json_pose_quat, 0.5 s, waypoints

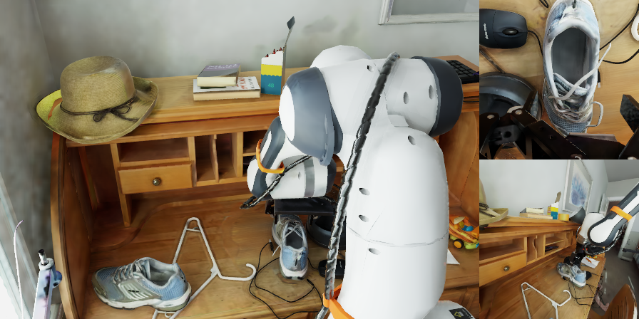R 556 -85 140, 17 -5 -98, 29 96 0, 89. Camera -271 269 908, 82 -20 -54, -24 -97 0
{"arm": {"position": [0.556, -0.085, 0.140], "rotation": [0.088, 0.146, 0.985, -0.014], "gripper": 0.089}}

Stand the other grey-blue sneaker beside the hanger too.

{"arm": {"position": [0.569, -0.088, 0.078], "rotation": [0.086, 0.142, 0.986, -0.011]}}
